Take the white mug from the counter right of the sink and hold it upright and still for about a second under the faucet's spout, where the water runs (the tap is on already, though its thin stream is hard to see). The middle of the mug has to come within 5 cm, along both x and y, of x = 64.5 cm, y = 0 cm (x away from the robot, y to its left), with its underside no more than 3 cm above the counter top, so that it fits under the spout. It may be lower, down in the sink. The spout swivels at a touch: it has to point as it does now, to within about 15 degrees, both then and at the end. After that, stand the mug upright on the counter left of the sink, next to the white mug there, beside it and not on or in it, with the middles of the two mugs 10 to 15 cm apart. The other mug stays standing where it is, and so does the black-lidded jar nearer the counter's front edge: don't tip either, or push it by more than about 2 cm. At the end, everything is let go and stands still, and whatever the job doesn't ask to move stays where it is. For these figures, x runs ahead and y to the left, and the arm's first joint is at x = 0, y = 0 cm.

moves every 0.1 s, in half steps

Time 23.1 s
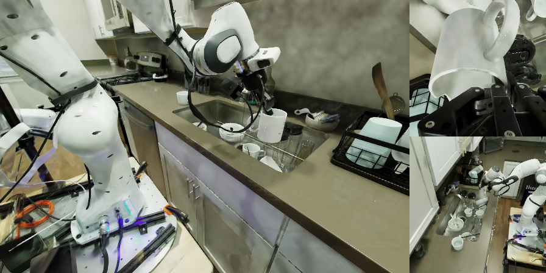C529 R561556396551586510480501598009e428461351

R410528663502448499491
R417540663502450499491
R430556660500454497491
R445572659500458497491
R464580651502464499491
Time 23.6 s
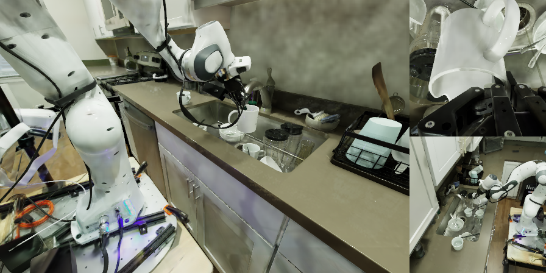C529 R546564427546585525452500588009e431461353

R480582646502468499491
R499572636502472499491
R515564631500476497491
R526554623500480497491
R530548614500482497491
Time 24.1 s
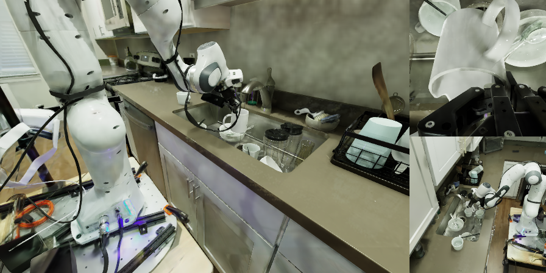C529 R542576449541585532439500579009e445463365

R531540598499486498491
R529534584502488499491
R525520557502492499491
R517510535
R512502516
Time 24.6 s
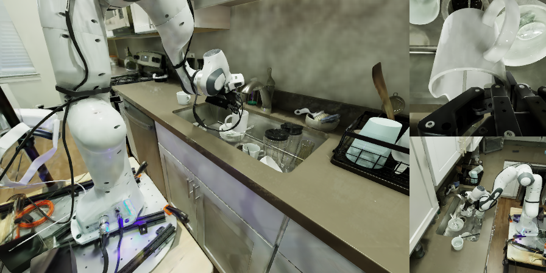C529 R546583463539586534434500575009e454467375

R508498507
R505496503
R505496503
R504498502
hold
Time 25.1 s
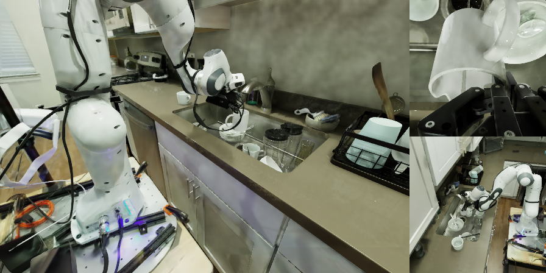C529 R546582463539585535433500575009e454467375

hold
hold
hold
hold
hold
hold
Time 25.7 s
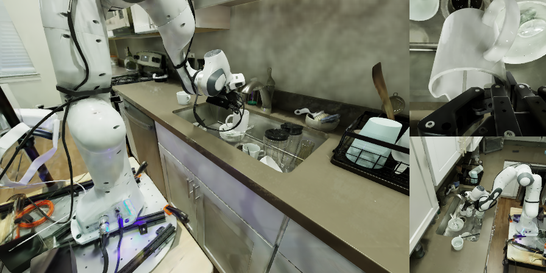C529 R547582463539585535433500575009e455467375

hold
hold
hold
hold
hold
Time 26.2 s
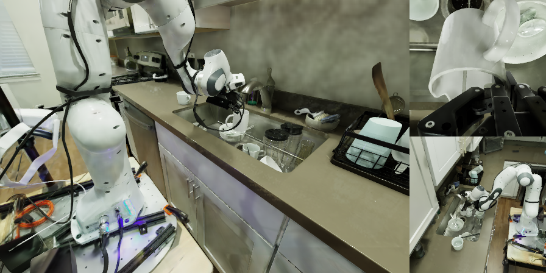C529 R547582463539585535433500574009e455467375

hold
hold
hold
hold
hold
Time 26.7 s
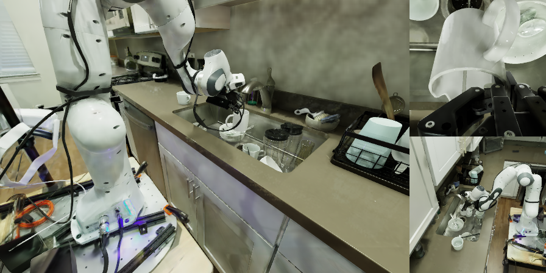C529 R547582463539585535433500574009e454467375

R474486506500496500491
R447474511500494500491
R402454521500486500491
R362436523500482500491
R328424522498478501491
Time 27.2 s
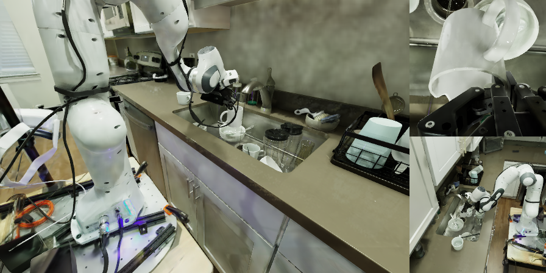C529 R539579469538584539429499571009e451466374

R309422516496474501491
R302426514496470501491
R303432513496468501491
R306442513496468501491
R310448518496466501491
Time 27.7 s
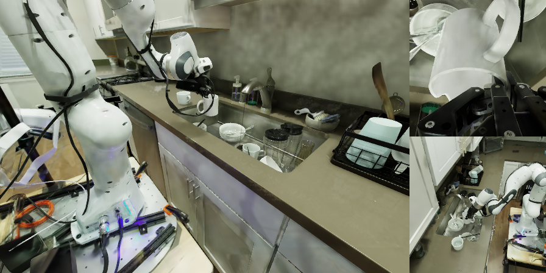C529 R502565479529584546416499554009e434461362

R313452521496466501491
R316454526496464501491
R320458533496464501491
R325462540497464500491
R330468553497466500491
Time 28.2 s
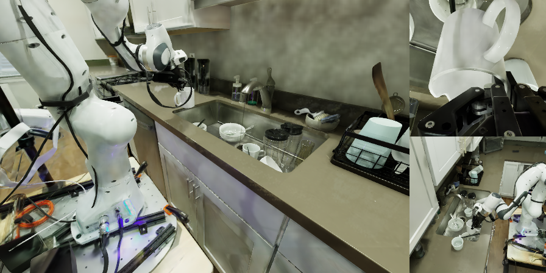C529 R468558489517584551405500532009e427461356

R337472568497468500491
R352484590496470501491
R362496609496474501491
R388518610494480502491
R411536604494486502491
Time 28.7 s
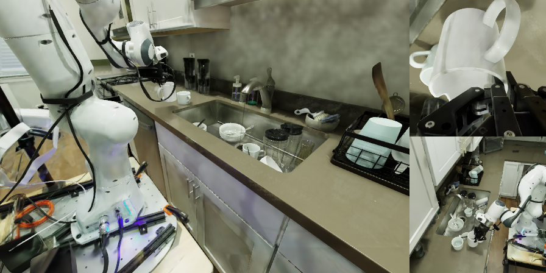C529 R440555505508584554401501513009e427461362

R450552573494492502491
R480556546
R500548526
R507538515
R505528509
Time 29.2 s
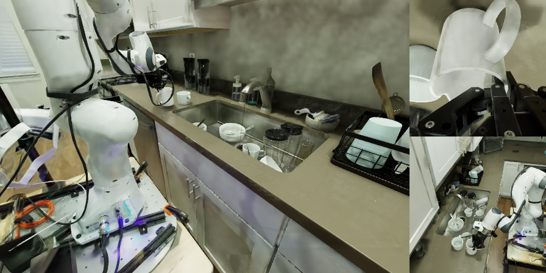C529 R435564512505585552400500509009e432463374

R502520506
R501518504
R501518502
R503512500
R503508500
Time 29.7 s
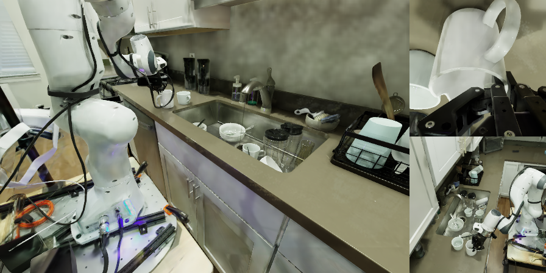C529 R435568512505585552400500509009e433464376

R503504500
hold
hold
hold
hold
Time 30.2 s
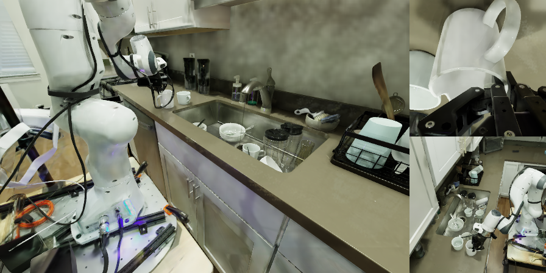C529 R435568513505585552401500510009e433464377

hold
hold
hold
hold
R499500498500500500537
